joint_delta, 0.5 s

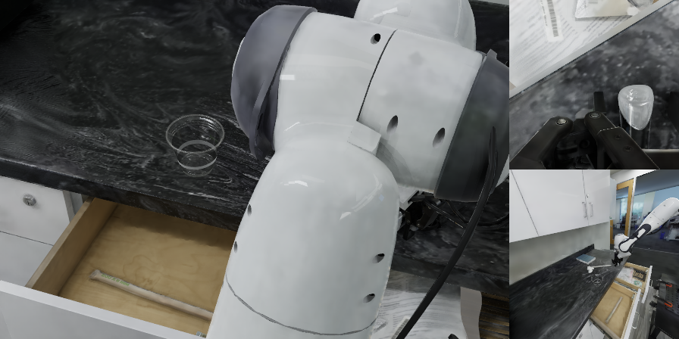R joints -11 24 10 -117 -7 141 30, 596 -13 10, 0 0 -100, 47 88 0, 52. Camera -256 -109 871, 69 27 -67, 36 -93 0

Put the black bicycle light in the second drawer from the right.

R500492500492500502500501
